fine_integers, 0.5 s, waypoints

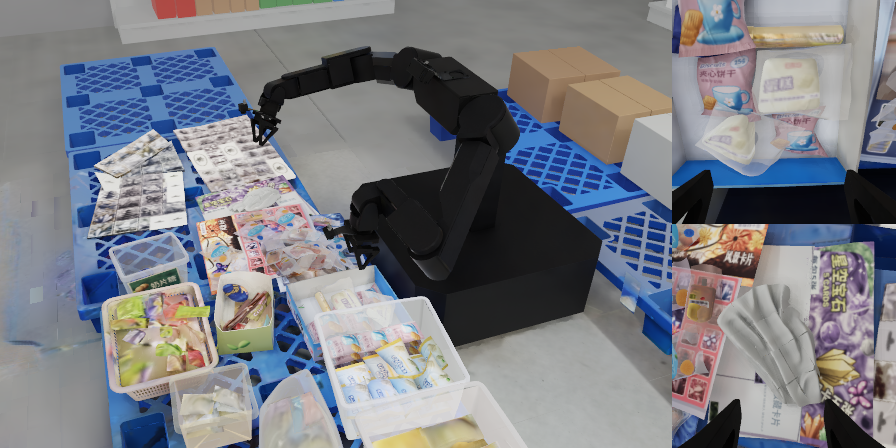R 425 -495 232, 44 26 -86, 17 -96 -20, 47. L 326 152 180, 13 0 -99, -3 -100 0, 77. Camera 867 1484 1270, -28 -78 -56, -94 34 0
42528,-49509,23150,-28111,-1721,-6892,4735,32619,15216,17953,-31342,407,-1971,7659

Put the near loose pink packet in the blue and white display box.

42519,-49514,23132,-28115,-1722,-6891,4807,32632,15388,18340,-31297,514,-2106,7579
